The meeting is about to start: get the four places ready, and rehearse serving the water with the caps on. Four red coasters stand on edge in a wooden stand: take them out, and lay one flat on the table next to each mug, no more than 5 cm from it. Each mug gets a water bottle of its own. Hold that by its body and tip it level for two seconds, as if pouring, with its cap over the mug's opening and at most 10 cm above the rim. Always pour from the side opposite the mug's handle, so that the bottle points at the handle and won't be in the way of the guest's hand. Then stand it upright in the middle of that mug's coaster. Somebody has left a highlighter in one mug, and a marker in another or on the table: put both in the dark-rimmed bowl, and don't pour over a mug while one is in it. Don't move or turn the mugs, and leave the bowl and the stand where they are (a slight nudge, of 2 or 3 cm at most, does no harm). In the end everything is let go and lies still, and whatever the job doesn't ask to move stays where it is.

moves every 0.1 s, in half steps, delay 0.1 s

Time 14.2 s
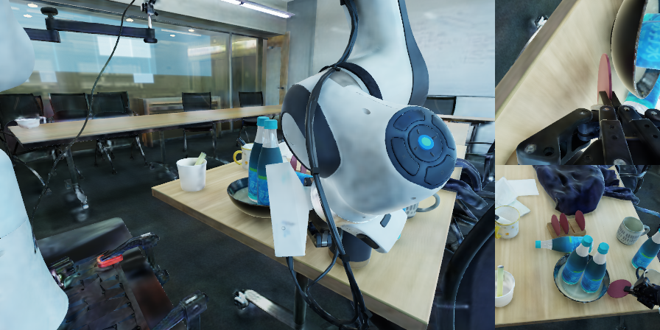C518 R529570373492562578492422562004e471426318

R494508499
R496502498
R497498499
R497494499
R496494498
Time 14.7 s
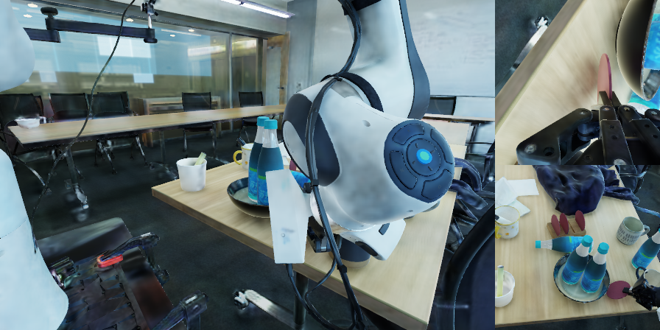C518 R529572373492562578492421561004e473428317

R494494499
R494494499
R493496497
R493498497
R493498497
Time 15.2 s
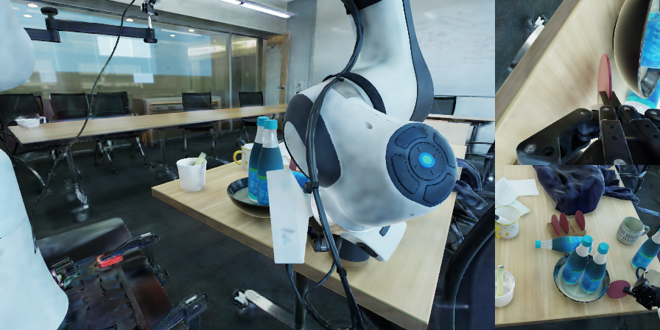C518 R529571373492560579494420560004e473428317

R494500499
R494500499
R494500499
hold
hold
hold
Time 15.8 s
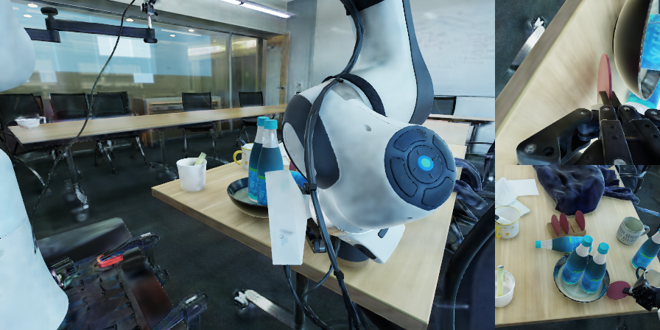C518 R528571372492560580494420560004e473428317

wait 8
R500498500497500499518
R500498500497500499518
R498500501497500499517
R498502501498500501506
hold
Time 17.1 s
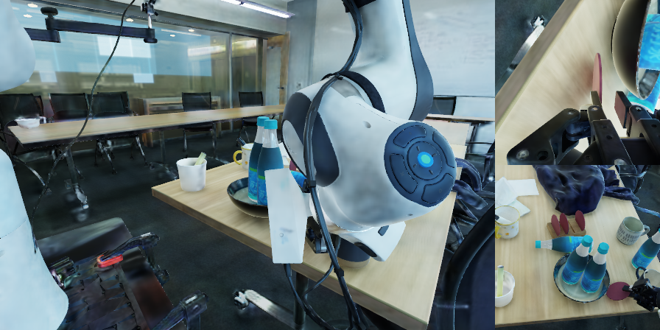C518 R528571373492560579493420560022e473427317

hold
hold
hold
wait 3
R504518481
R505532461500498500500
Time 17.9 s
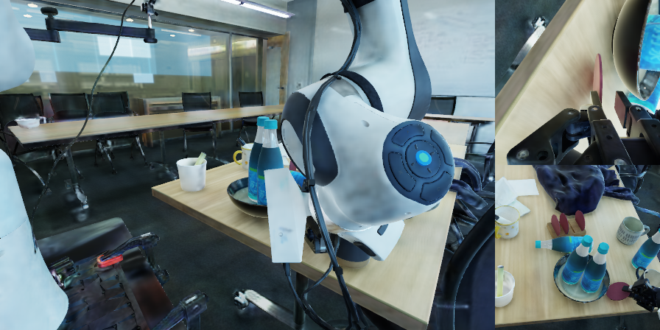C518 R528571372492561579494421560022e473427317

R507520435
R508502420
R508488434
R506438462501490494500
R502394489497482492500
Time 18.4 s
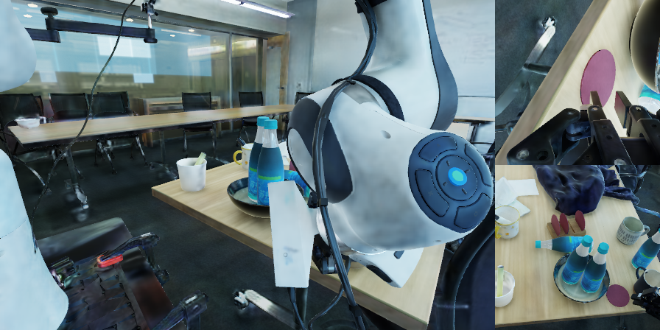C518 R529573360493563578495422562022e471426315

R504368534488472486500
R503360565480464482500
R502384585478464481500
R504416592478466481500
R510444583478470481500
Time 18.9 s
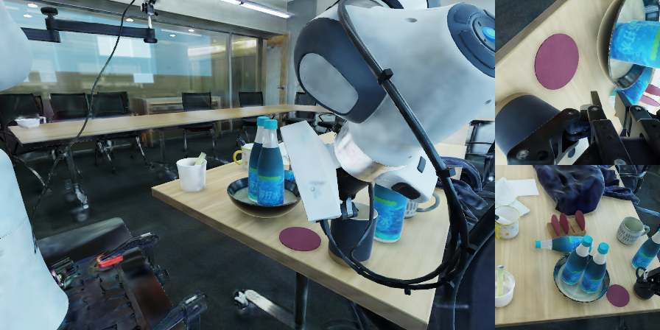C518 R532553369487569571477428566022e460419317

R523466576479472483500
R533476574482472483500
R542480576482472483500
R536488557487480487500
R541496561487480487500
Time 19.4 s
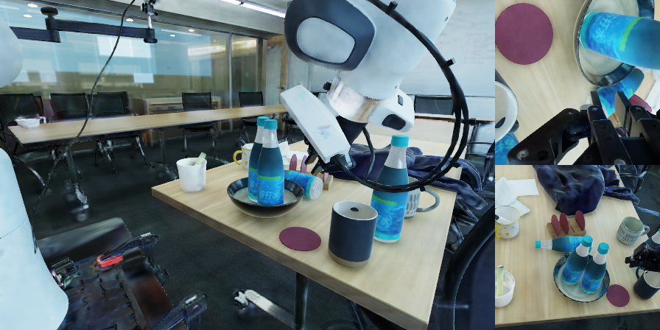C518 R535543387485580559457441568022e454417323

R544502565485478486500
R550502577484476484500
R542504566488482489500
R544506572487482487500
R548508574487480485500
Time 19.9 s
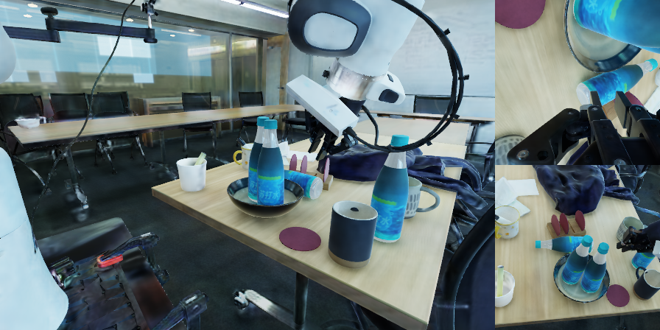C518 R540541399486585551444451567022e456418328

R553508582486478483500
R546510568489482488500
R548512571488482486500
R552516573487480485500
R556516583485478481500
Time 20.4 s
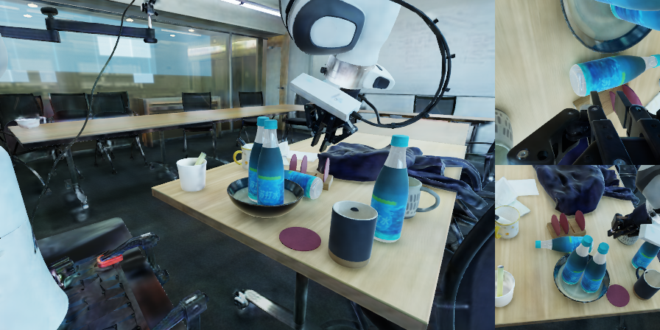C518 R545539412490590543432462563022e460422333

R547516570488484486500
R549520573489484483500
R554522572488482482500
R561524579485480478500
R553524563487484485500
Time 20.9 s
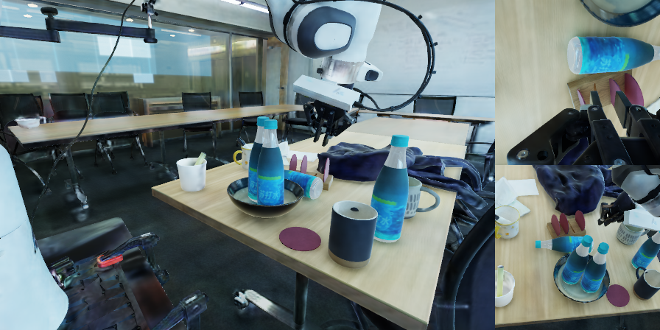C518 R551539426496593536422475557022e464427341

R553530568486484483500
R557536570485482481500
R562538577484480477500
R554536562488484482500
R551544555489488483500
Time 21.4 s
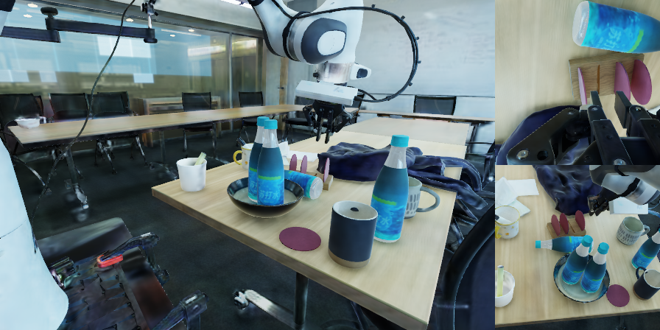C518 R555541438503595530414487550022e467433348

R549548544488490486500
R550548538488490486500
R545546535489490488500
R541540528490492490500
R536538517493496493500
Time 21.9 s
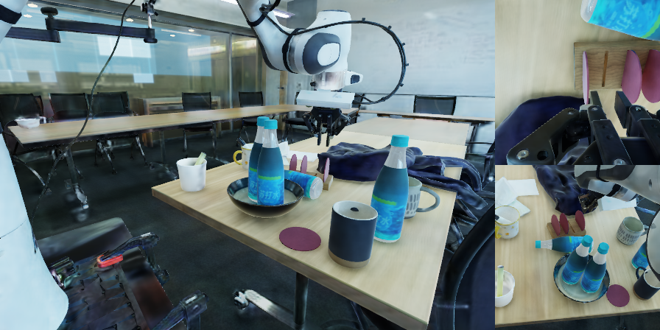C518 R559546447508596526411496545022e470441355

R533538509494498494500
R531538503
R529538500
R526538499
R526536499
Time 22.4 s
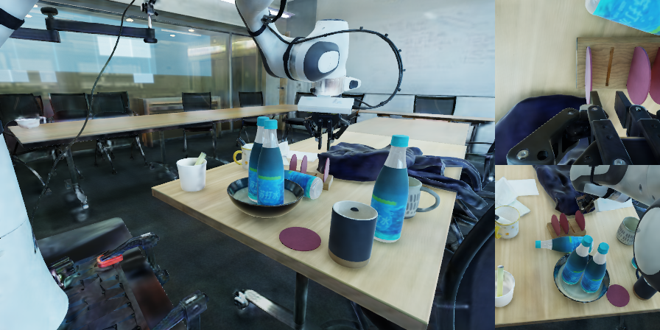C518 R561551450510596525410498544022e471445358

R523532499
R523526499
R522522497
R521520495
R521518495
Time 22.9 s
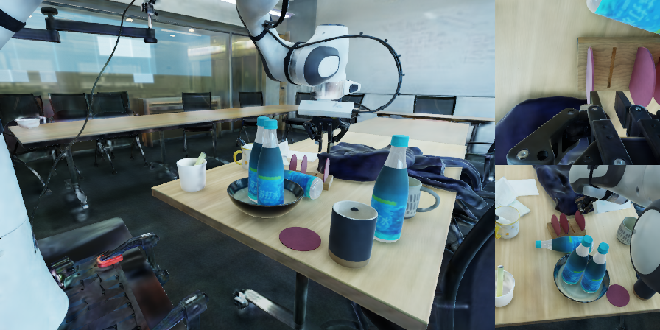C518 R561552450510596525410498544022e472447359

R520518494
R518518495
R512514497
R506506498
hold
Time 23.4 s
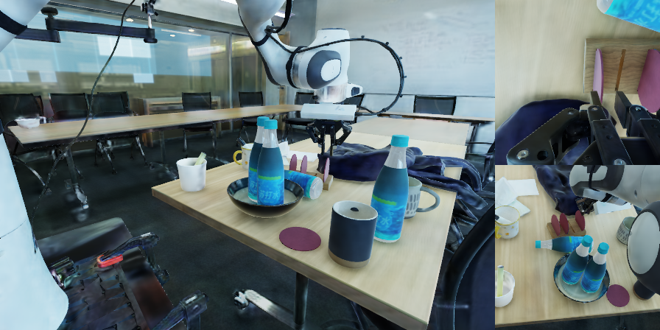C518 R564555450511597523410500544022e473449360

R499496498
R498496497
R495498496
R495498496
R495498496
R493498497
R494498499
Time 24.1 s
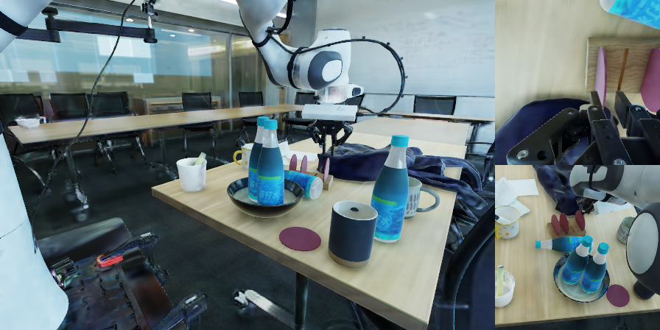C518 R564555450511597523410500544022e474449360

R494498499
R494496499
R496496501
R497496499
R497496499
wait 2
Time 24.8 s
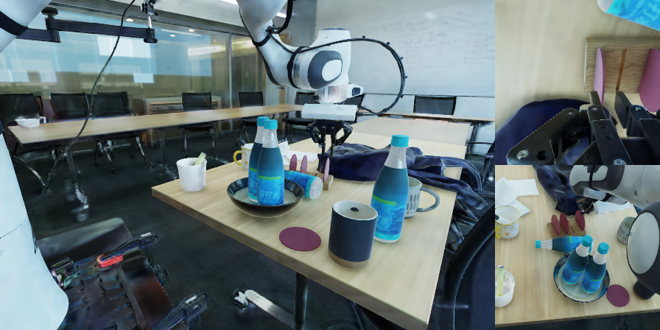C518 R564555450511597523410500544022e474449360

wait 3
R501518502
R502532503
R503542508
R506538508
R508538512
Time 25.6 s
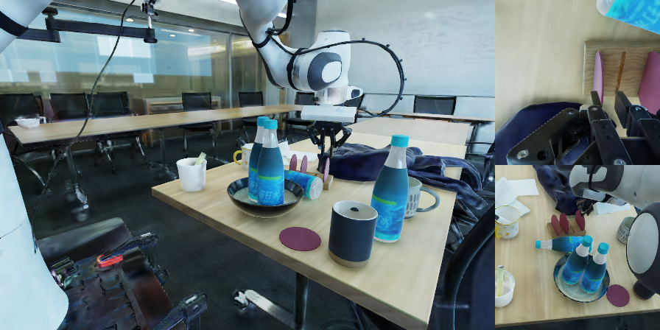C518 R563558449509597522410499543022e474450360

R513532515
R517530518
R519530521505500497500
R520530523505500497500
R523530523505500497500
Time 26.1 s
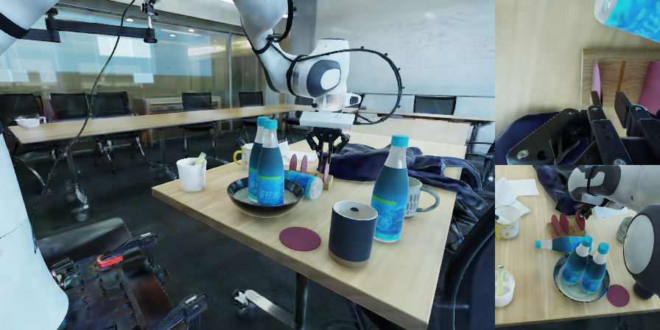C518 R562561449508597521410498543022e475452361

R523528523506500494500
R522522521506500494500
R521516520506500494500
R520512518504500495500
R520510518504500495500
